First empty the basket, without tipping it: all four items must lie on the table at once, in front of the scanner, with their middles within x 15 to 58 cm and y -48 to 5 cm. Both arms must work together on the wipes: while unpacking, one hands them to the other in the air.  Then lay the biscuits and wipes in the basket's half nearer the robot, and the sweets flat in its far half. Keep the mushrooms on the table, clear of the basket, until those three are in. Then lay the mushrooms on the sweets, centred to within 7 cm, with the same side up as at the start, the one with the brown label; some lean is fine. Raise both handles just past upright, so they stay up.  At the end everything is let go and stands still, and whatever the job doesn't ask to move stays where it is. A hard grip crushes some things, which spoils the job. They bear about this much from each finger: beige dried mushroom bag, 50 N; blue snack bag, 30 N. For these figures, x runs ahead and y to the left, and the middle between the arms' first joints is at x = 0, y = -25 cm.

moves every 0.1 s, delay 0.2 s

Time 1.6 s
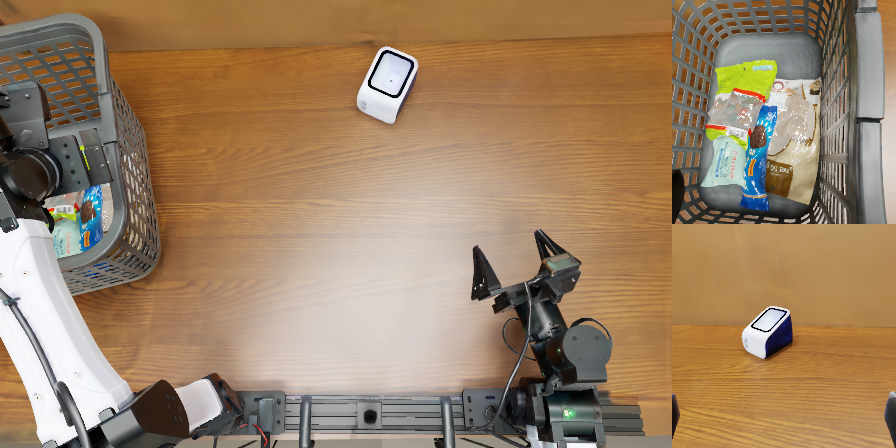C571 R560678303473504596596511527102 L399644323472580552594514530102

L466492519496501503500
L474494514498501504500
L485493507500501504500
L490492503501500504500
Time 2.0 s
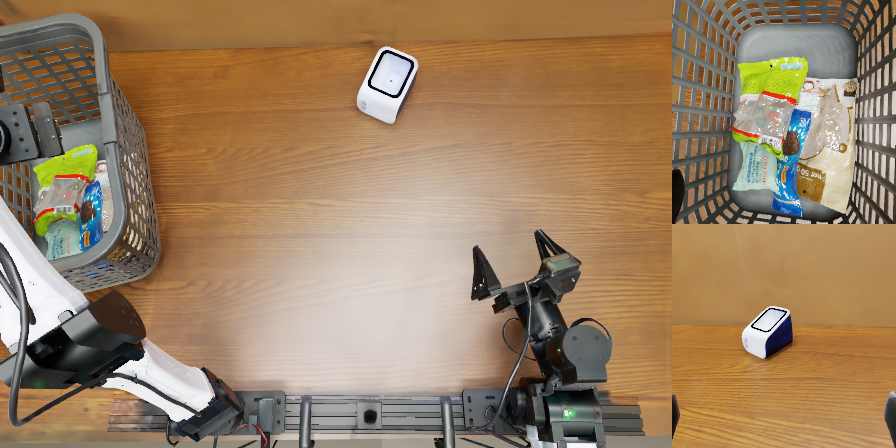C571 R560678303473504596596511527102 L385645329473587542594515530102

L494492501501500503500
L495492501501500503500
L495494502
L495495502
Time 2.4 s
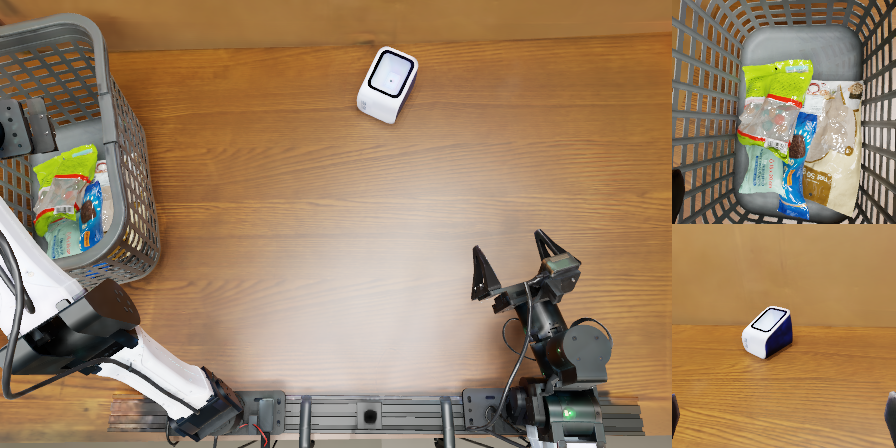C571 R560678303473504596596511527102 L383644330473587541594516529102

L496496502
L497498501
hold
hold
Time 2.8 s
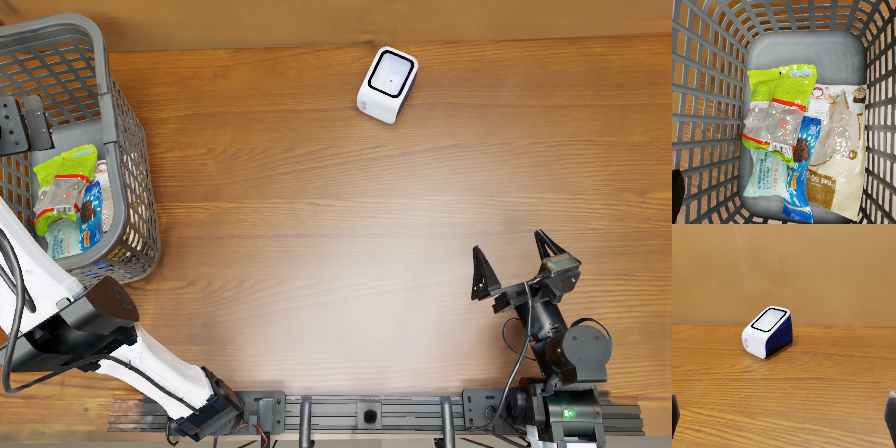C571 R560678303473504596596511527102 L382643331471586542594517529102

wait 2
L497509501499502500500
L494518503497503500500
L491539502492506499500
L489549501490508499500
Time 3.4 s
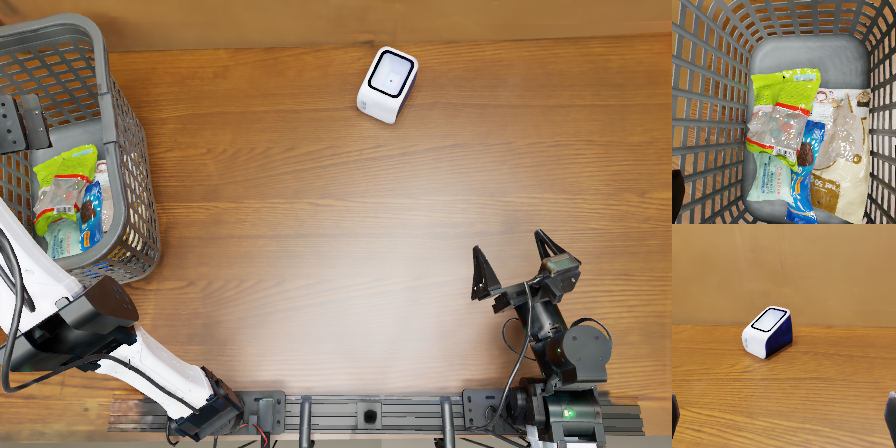C571 R560678303473504596596511527102 L381644332470586542594518529102

L487560500488511500500
L487563499488512501500
L488565498487513501500
L489566498487513501500
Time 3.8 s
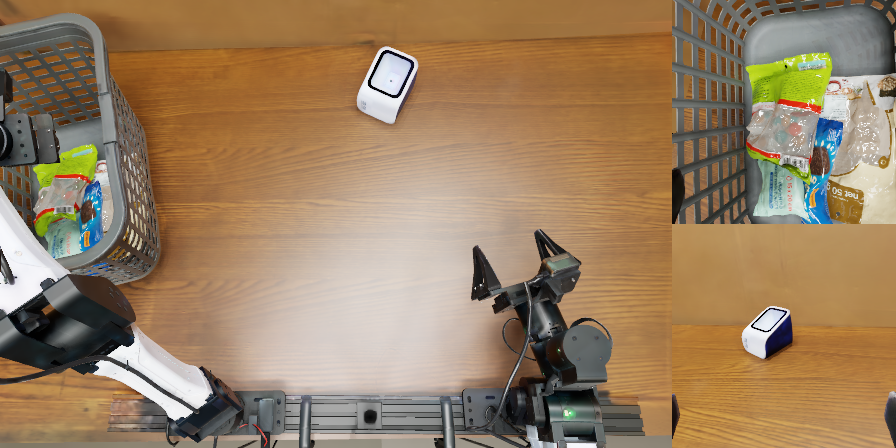C571 R560678303473504596596511527102 L375661334473589536596521520102

L489562498489512501488
L492559497489511500488
L496545496491508500490
L499534496493506500495
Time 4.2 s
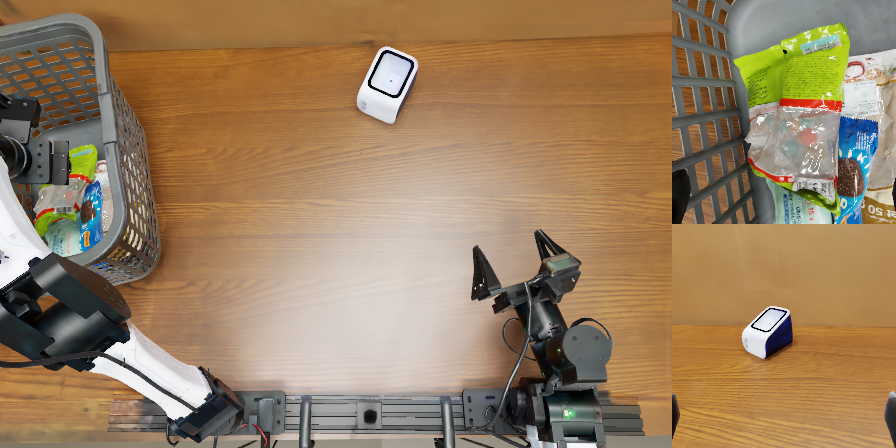C571 R560678303473504596596511527102 L370679335474592531597525507094

L501522496495504499500
L503515496496502499500
L503512496497501498500
L504511496498501498500
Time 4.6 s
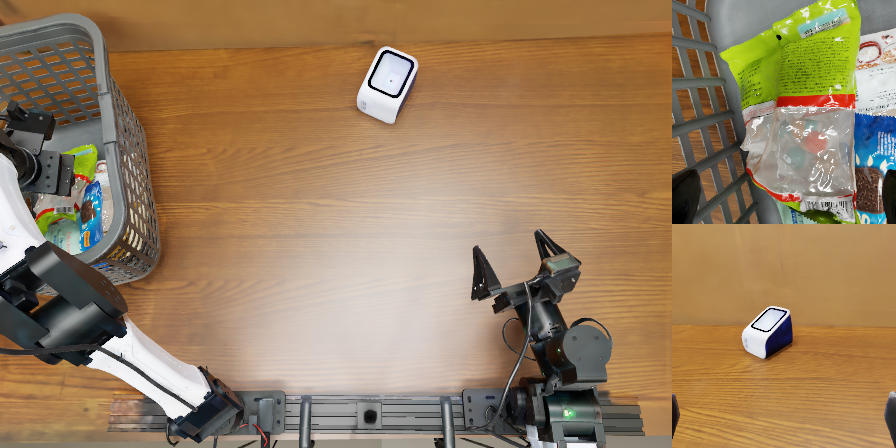C571 R560678303473504596596511527102 L368687335474593527596527500087

L504511497
L504511496498500498500
L503508497
L502505498
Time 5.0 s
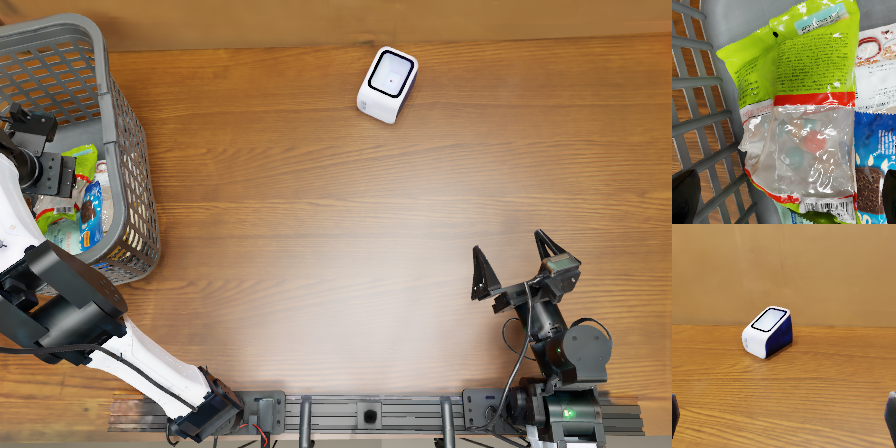C571 R560679303473504596596511527102 L368688335475593526596526499087

hold
hold
hold
hold
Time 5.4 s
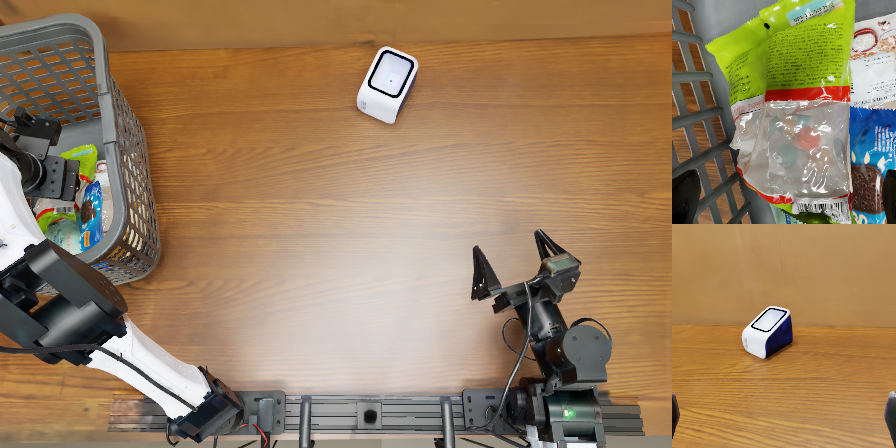C571 R560679303473504596596511527102 L369690334476594525597525498087

hold
L500510502500501500500
L500521503
L500532503
L500537502498501498500
L500533502498501497500
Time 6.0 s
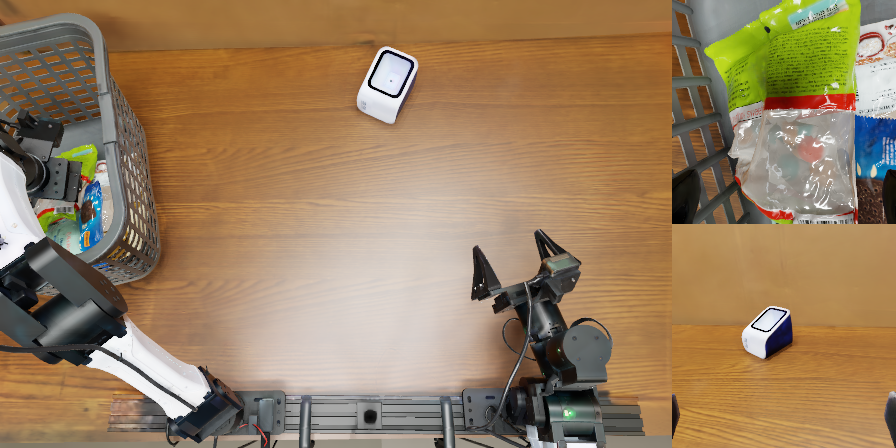C571 R560679303473504596596511527102 L368694335475593527596527499087

L501527501498501498500
L501520501
L501518501
L502516499498501498500
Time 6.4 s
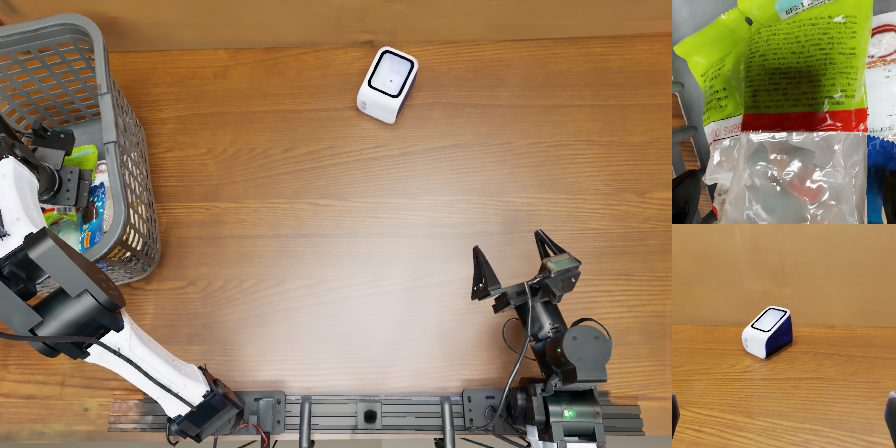C571 R560679303473504596596511527102 L367703336475593526597526499087

L503514498497501497500
L504512497497501497500
L504511498497501497500
L504511497497501497500
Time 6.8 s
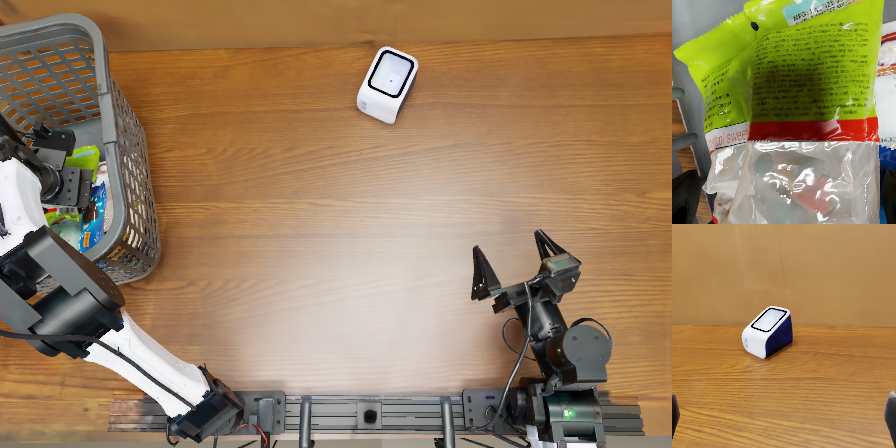C571 R560679303473504596596511527102 L367704337474593527596527499087

L504511498497501497500
L504510498497501498495
L503509499498501498495
L502507499498501498490
L502505499499501499490
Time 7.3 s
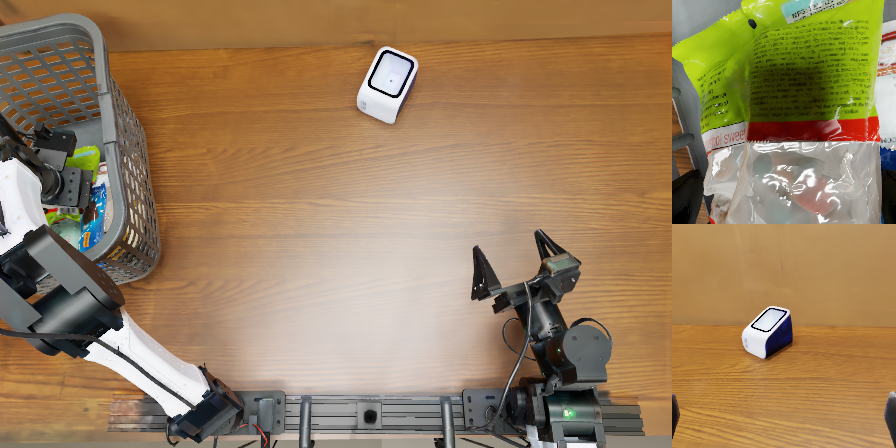C571 R560679303473504596596511527102 L367705337475593527596526499083

L501504499499501500490
L500502499499501500490
L500502498499500500490
L499501498499500501490
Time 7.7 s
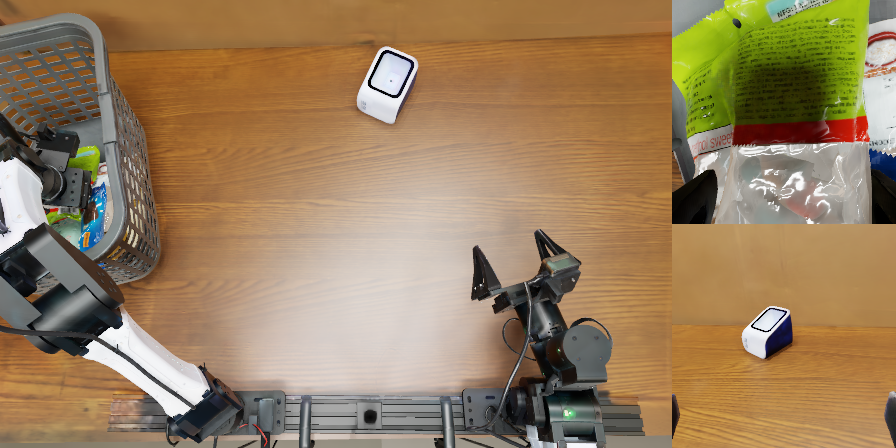C571 R560679303473504596596511527102 L368706337477594527597524498069

L499500499499500501490
L499500498499500501490
L499500499499500501490
L499500499499500501490
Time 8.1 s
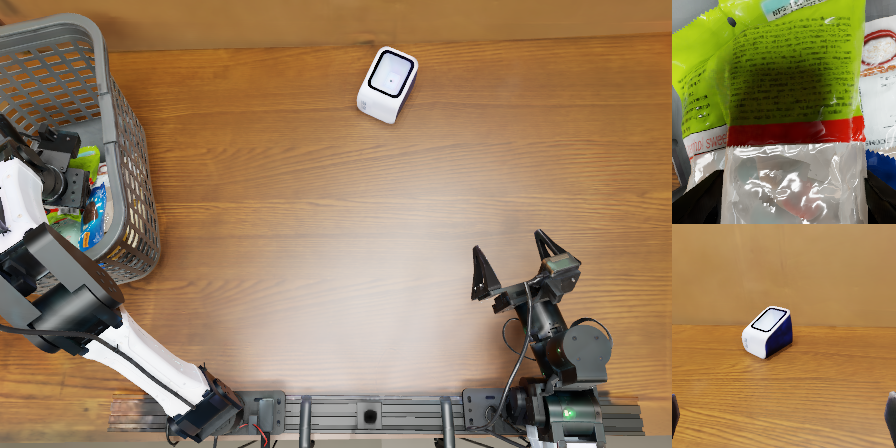C571 R560679303473504596596511527102 L368707337478594527597524497061

L499500499499500501495
L499500499500500501495
L498494500500500501495
L498489501500500500505
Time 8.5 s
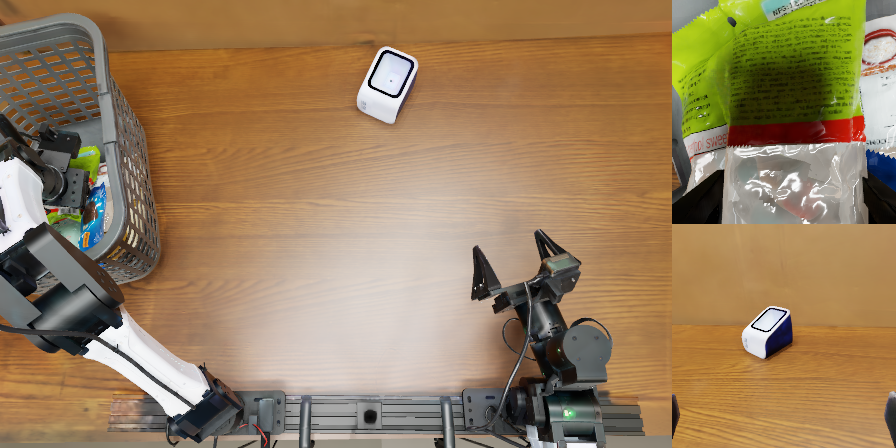C571 R560679303473504596596511527102 L368707337478594526597524497060

L498481502
L499475503
L501465503502499502500
L503454506505499502500
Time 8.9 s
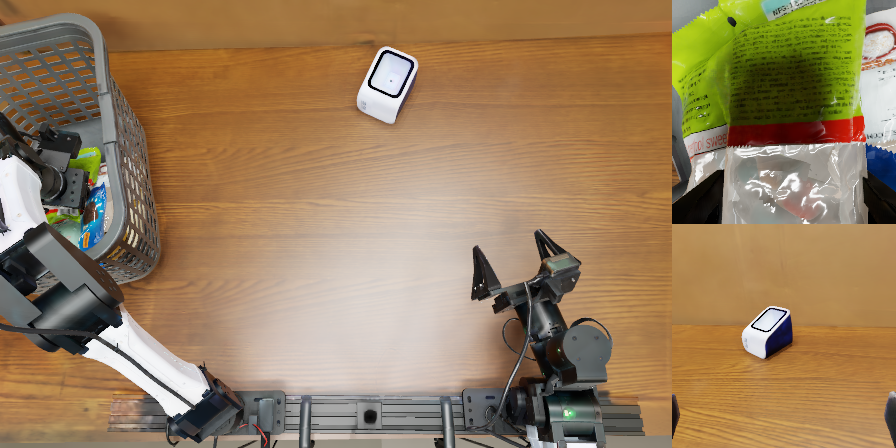C571 R560679303473504596596511527102 L369706336479595524597523496060

L502451509507499503500
L501450512510498504500
L499453515511499505500
L498455517512499506500
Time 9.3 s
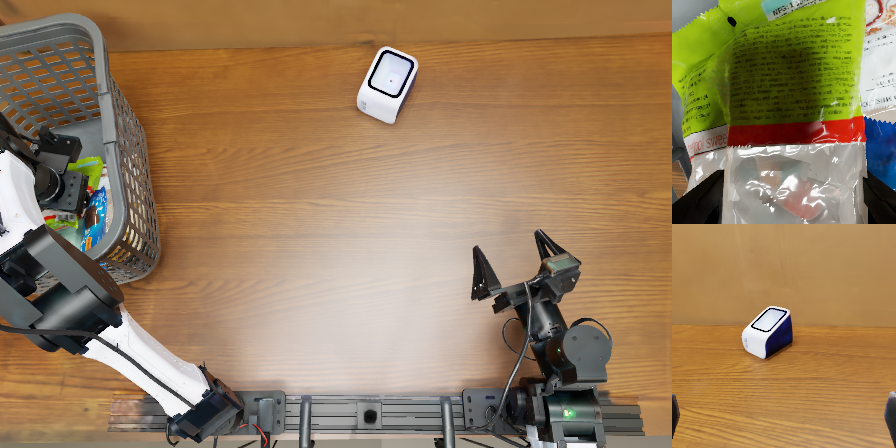C571 R560679303473504596596511527102 L371704332482597516598519494060

L498456518513499506500
L497456518513499506500
L497456517513499505500
L497456517513499505500
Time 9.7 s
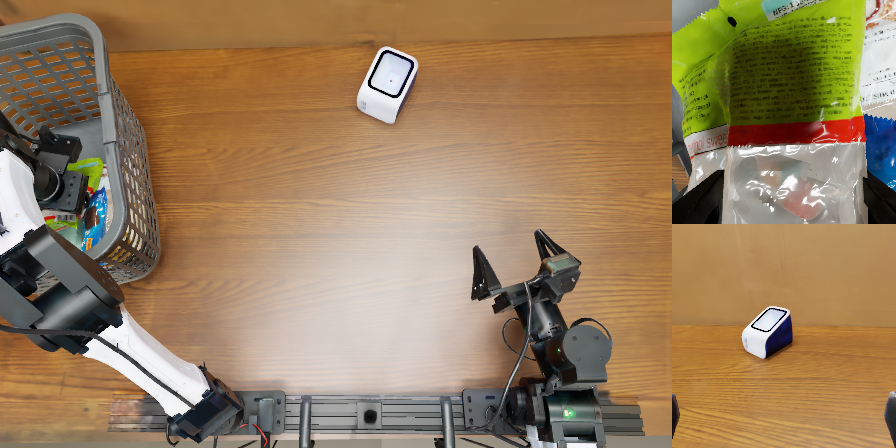C571 R560679303473504596596511527102 L371703331482597515598519494060

L498459515512499505500
L499466511510499504500
L500479508507499502500
L501493504504500500500
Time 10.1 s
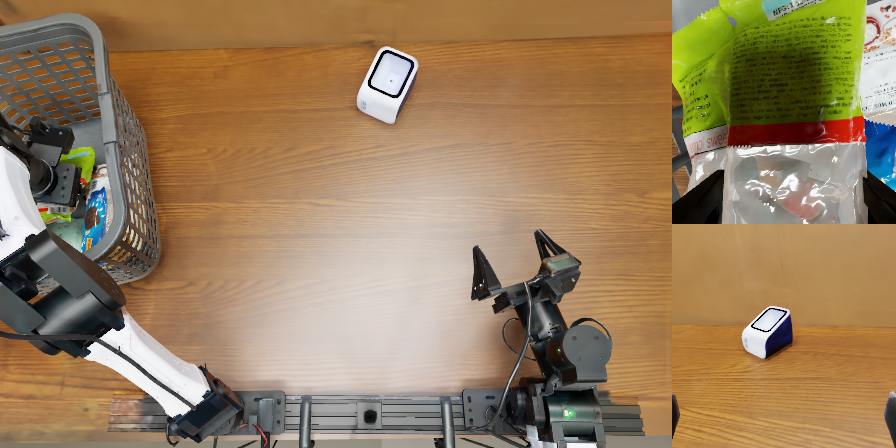C571 R560679303473504596596511527102 L370696334478595520597523496060

L502502502
L502504500
L501504499
L501504499
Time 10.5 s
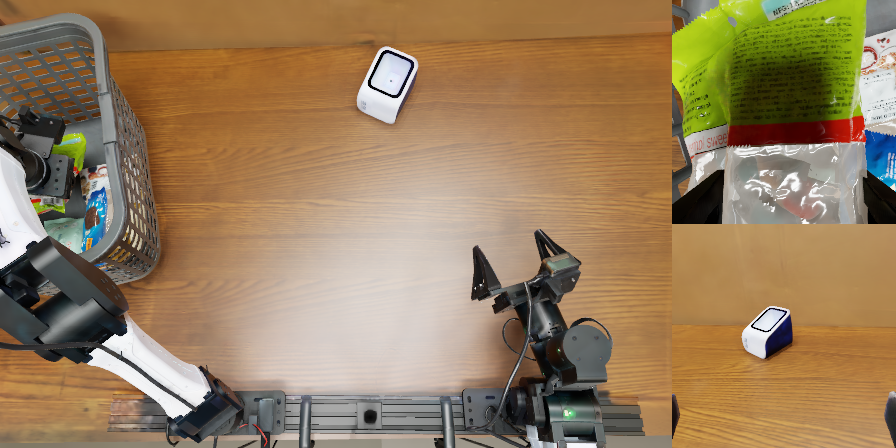C571 R560679303473504596596511527102 L370691336476594526597525498060

L501504498
L501504498
L501504498
L501504498
L501504498
L501504498
L501503498
L500502499
hold
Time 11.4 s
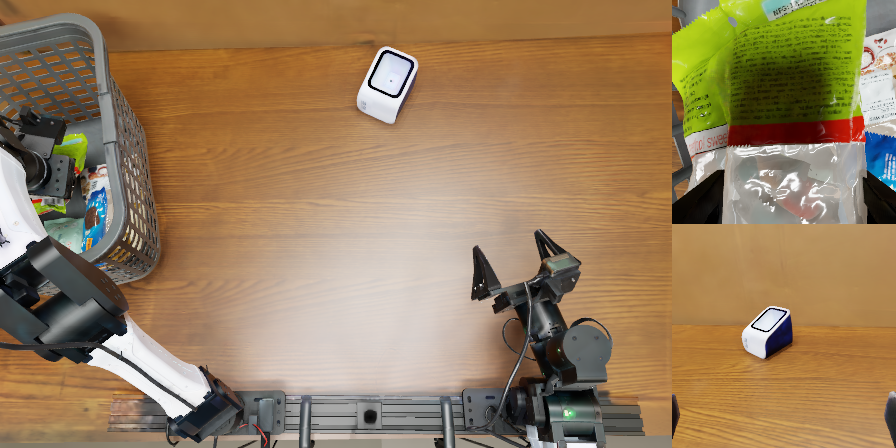C571 R560679303473504596596511527102 L370692336477594526597525498060

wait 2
L502490501501500501500
L504479503503500502500
L509456506507500504500
L513433509511499507500
L516411510516499510500
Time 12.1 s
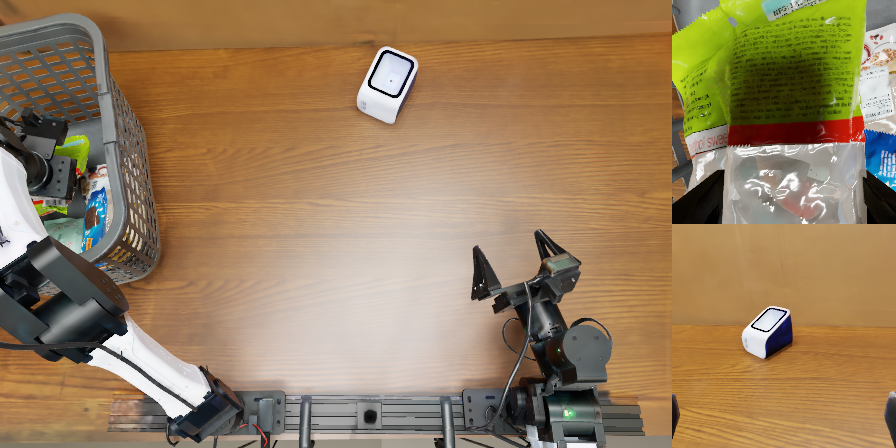C571 R560679303473504596596511527102 L371692335478594525597524497060

L517401509519498511500
L522404504518499510500
L525411501517499509500
L535421500515501509500
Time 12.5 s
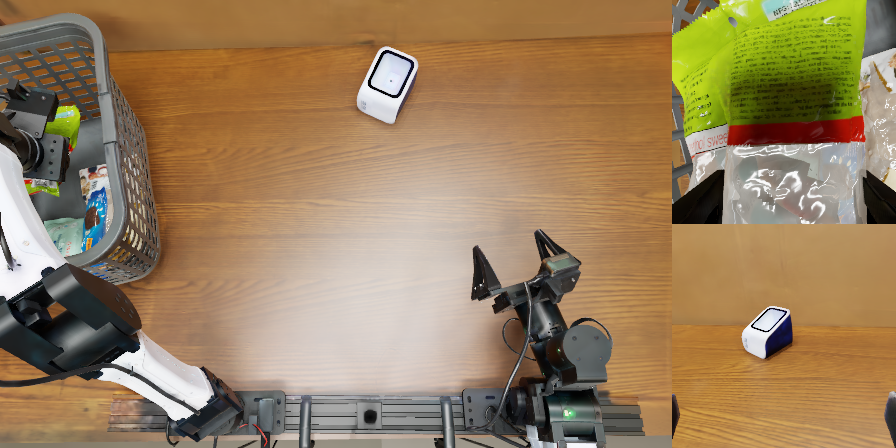C571 R560679303473504596596511527102 L378669337472589536595531499060

L542426501513502509500
L552436504510504510500
L557444507509506511500
L561462510504507512500
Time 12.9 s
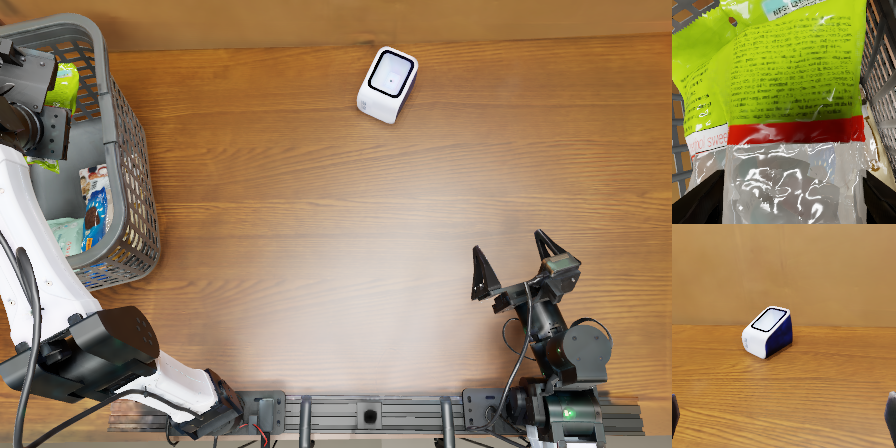C571 R560679303473504596596511527102 L392646338468581550593538498060

L563475513501508513500
L563486513500508514500
L561491511500507514500
L552501507500503512500
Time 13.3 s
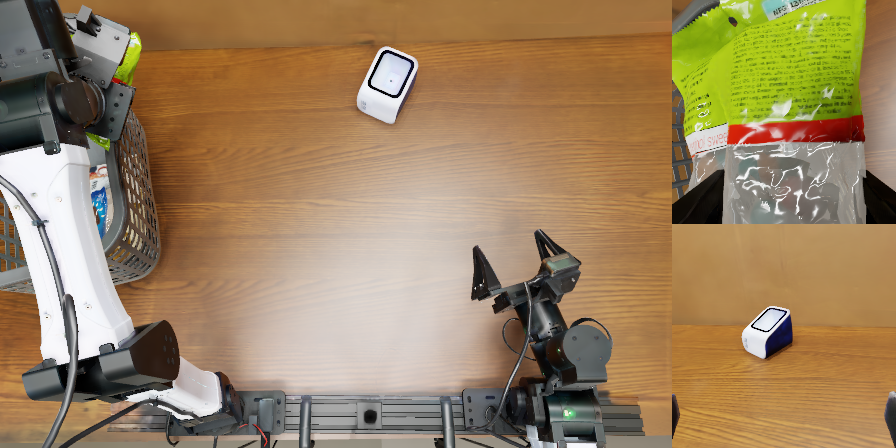C571 R560679303473504596596511527102 L418637343470576557587547483060

L543512504500500510500
L530531506498495506500
L523544508497492502500
L517556509495490499500
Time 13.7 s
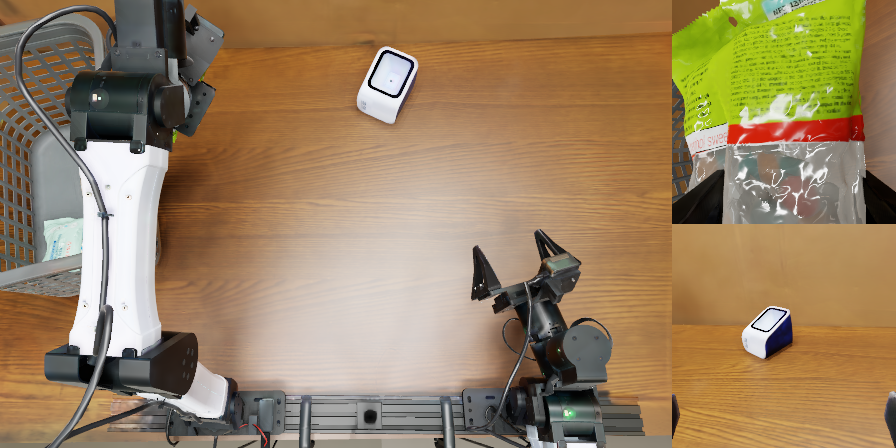C571 R560679303473504596596511527102 L440640347470574559579554472060

L517565510494490496500
L516573510492490495500
L517581509489490495500
L517586504487491494500
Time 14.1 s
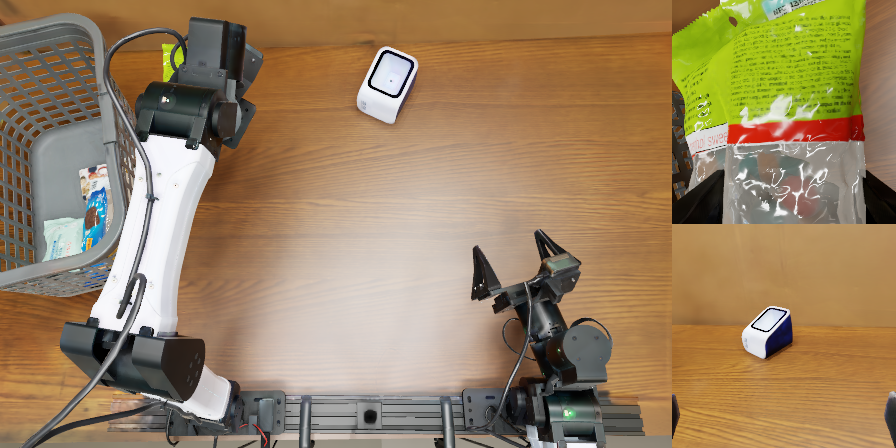C571 R560679303473504596596511527102 L448657349470578555582551473060

L517586500487491493500
L515581494488491493500
L514577491489491494500
L511568490491492495500
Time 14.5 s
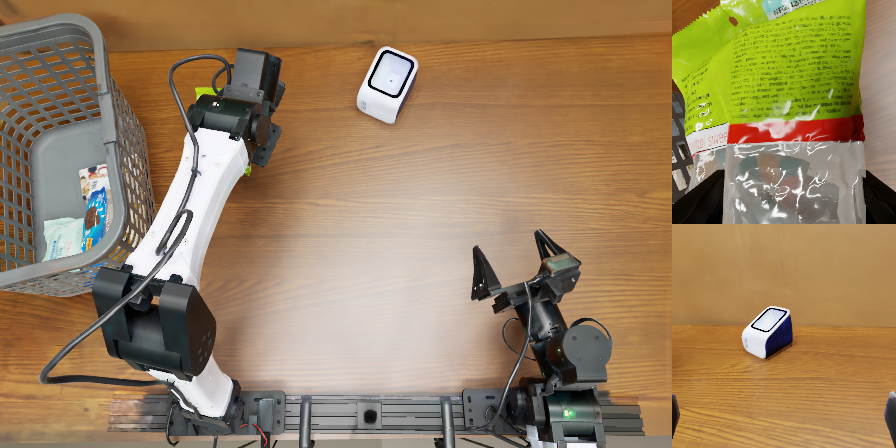C571 R560679303473504596596511527102 L454682350471586543587542474060

L508561491493494497500
L504551493495495499500
L501545495495497500500
L499537496496497501500
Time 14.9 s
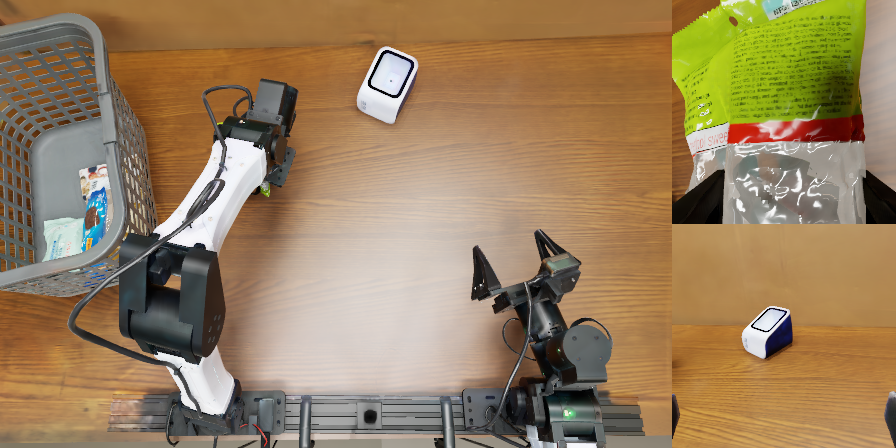C571 R560679303473504596596511527102 L457702348474590535590535476060

L499531496496498501500
L498527496497498502500
L498525497497498502500
L498521496496499502500
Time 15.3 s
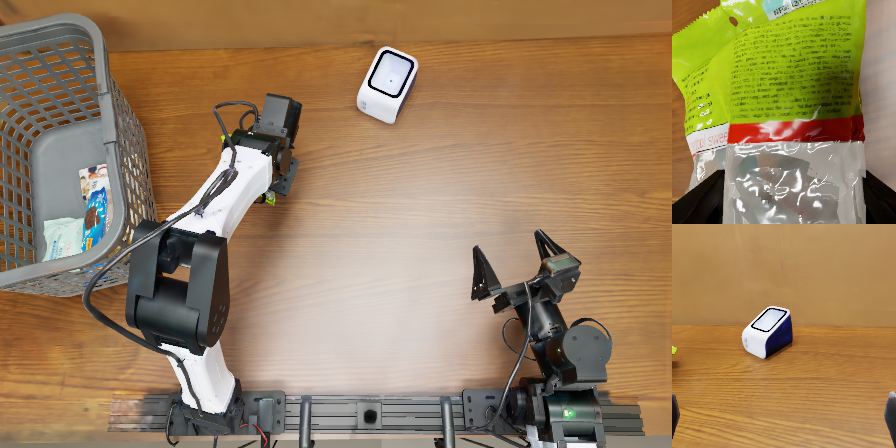C571 R560679303473504596596511527102 L458710348475590534591534477060

L497518496496499502500
L498514497497499502500
L498513497497499502500
L498513497497499502500
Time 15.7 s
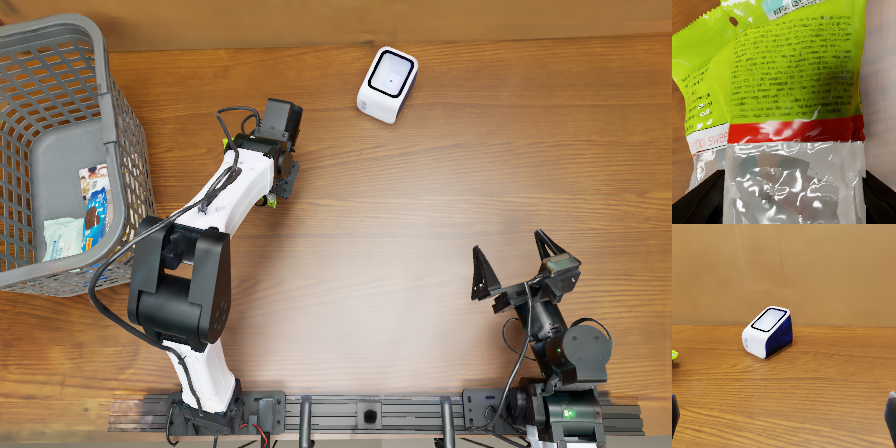C571 R560679303473504596596511527102 L458713347475591534591534477060

L498513497497499502500
L498511497498499502500
L498506498
L498505498499499501530
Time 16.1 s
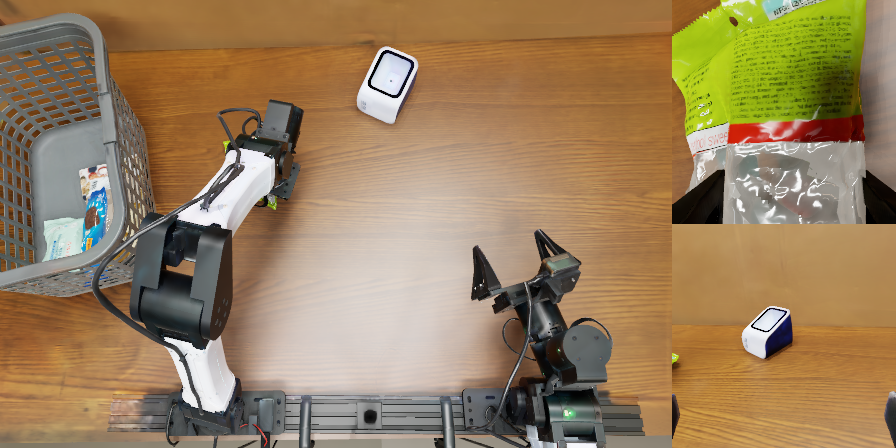C571 R560679303473504596596511527102 L458714347474591533591534476060

L498505498498499501530
L498504498499499500516
hold
L499497500
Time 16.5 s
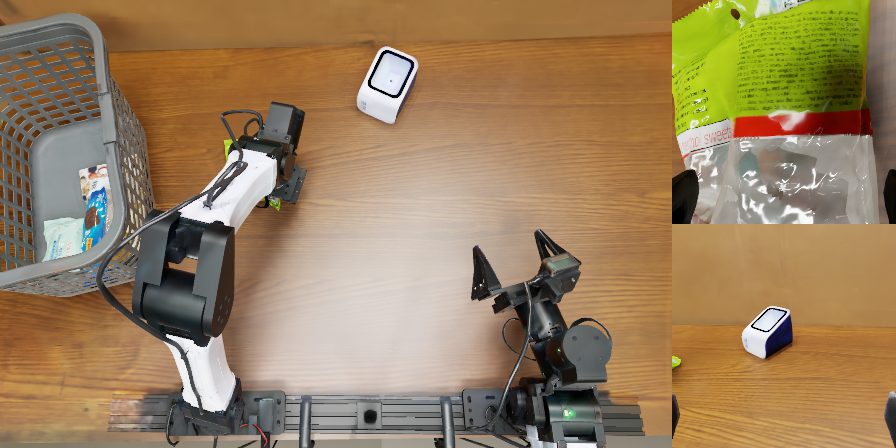C571 R560679303473504596596511527102 L458716347473591532591535477089

L499496501
L499496501
L499496501
L499496501
L500497501
L500497501
L500497501
L500497501
L500497501
L500497501
L500497501
L500497501
L500497501
L501497501
L501498501
hold
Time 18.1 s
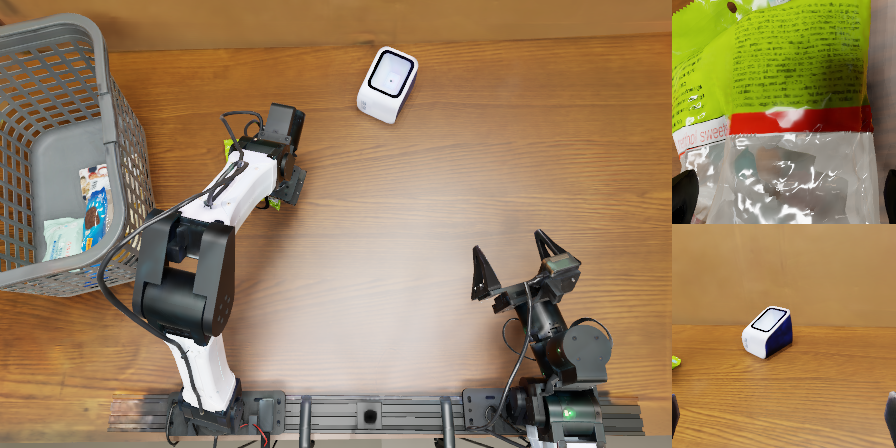C571 R560679303473504596596511527102 L458716346473591531591535477089

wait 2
L501492504
L503485507
L504473508
L507462510503500499500
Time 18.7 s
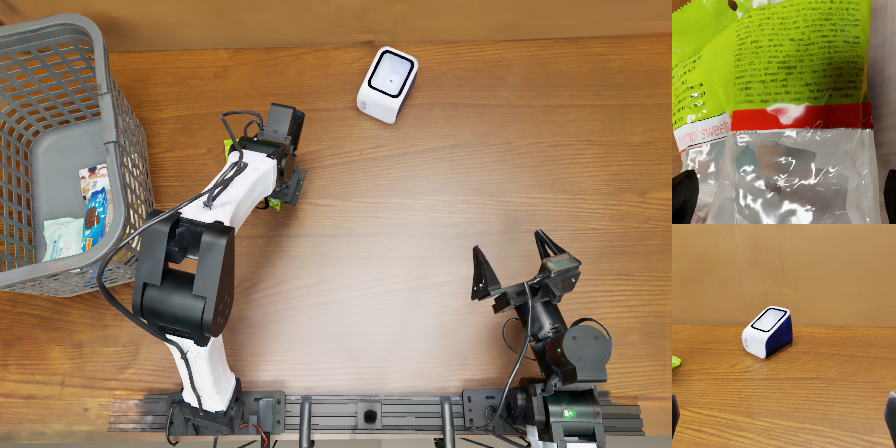C571 R560679303473504596596511527102 L457716346473592530591535476089

L504453507504500499500
L503447506506500499500
L494435507508501499500
L486427508510501499500
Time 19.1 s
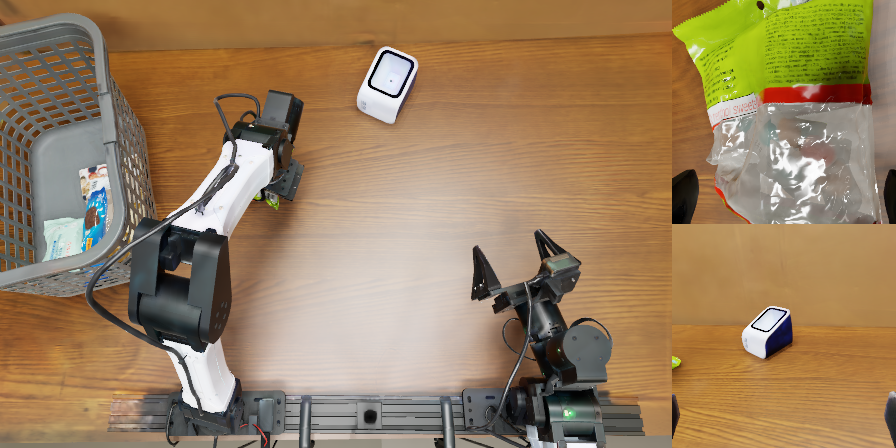C571 R560679303473504596596511527102 L457707345472592528591535476089

L478420505511501500500
L472418501510502500500
L469420495509502501500
L468423491509502501500
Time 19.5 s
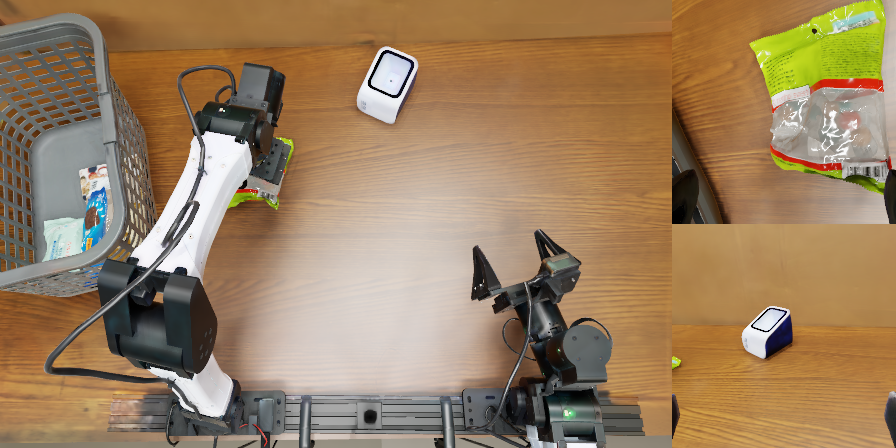C571 R560679303473504596596511527102 L452684344473590535591536480089

L464429487508502500500
L459432485508501499500
L452440484507500497500
L448446484506500495500
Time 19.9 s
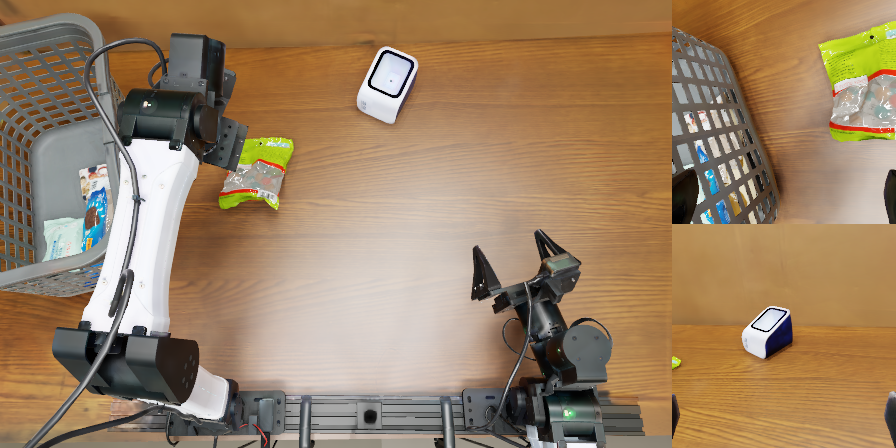C571 R560679303473504596596511527102 L439659339470586541591539486089

L443457485506499493500
L440465488506499492500
L441479488504500491500
L443490490503501490500
